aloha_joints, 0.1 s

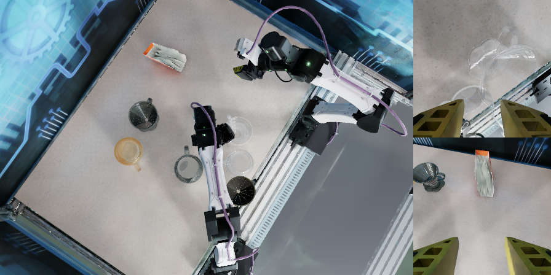R joints 2 63 65 -44 -9 -9, 318 -266 268, 73 19 -66, 26 -97 0, 47. L joints -48 119 103 -67 22 -23, 237 -57 119, -20 -33 -92, -42 -82 39, 38. Camera 191 149 1394, 7 -14 -99, -84 -54 1
[-0.838, 2.074, 1.802, -1.164, 0.389, -0.402, 0.41, 0.035, 1.096, 1.140, -0.774, -0.162, -0.152, 0.50]

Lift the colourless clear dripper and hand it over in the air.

[-0.881, 2.071, 1.685, -1.022, 0.377, -0.447, 0.40, 0.035, 1.096, 1.140, -0.774, -0.162, -0.152, 0.51]
